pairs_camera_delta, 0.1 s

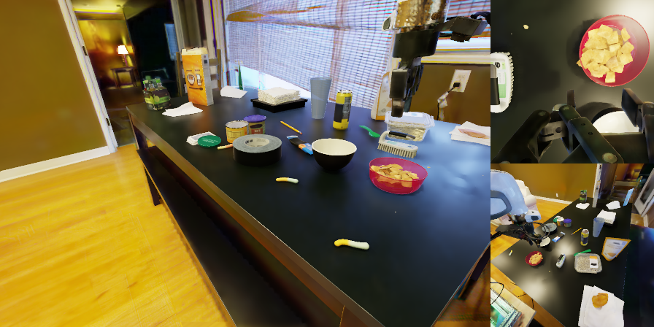R 364 -124 553, 7 91 41, -71 33 -62, 53. Camera 327, -6 -89 -45

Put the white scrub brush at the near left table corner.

position x=+31 y=+0 z=+45 rotation rx=+1.1 ry=+0.8 rz=+0.5 grip=-1
